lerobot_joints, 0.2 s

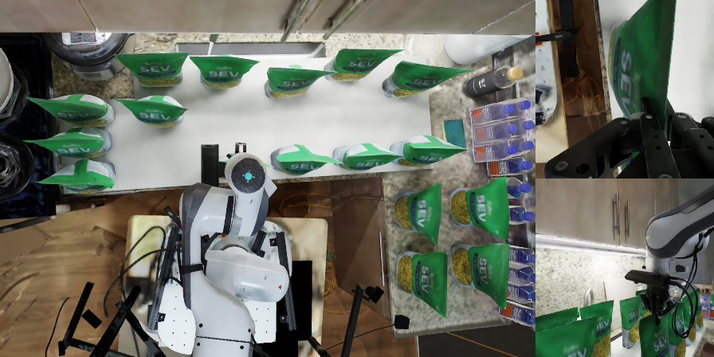R joints -13 -59 13 -165 10 114 82, 289 0 279, 11 -5 -99, 99 0 11, 11. Camera 225 128 1520, 3 -17 -99, 0 -99 17
{"j1.pos": -12.5, "j2.pos": -58.8, "j3.pos": 13.2, "j4.pos": -165.0, "j5.pos": 10.4, "j6.pos": 113.5, "j7.pos": 82.3, "grip.pos": 13}

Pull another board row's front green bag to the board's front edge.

{"j1.pos": -12.5, "j2.pos": -60.3, "j3.pos": 13.2, "j4.pos": -166.2, "j5.pos": 11.4, "j6.pos": 114.1, "j7.pos": 82.8, "grip.pos": 0}
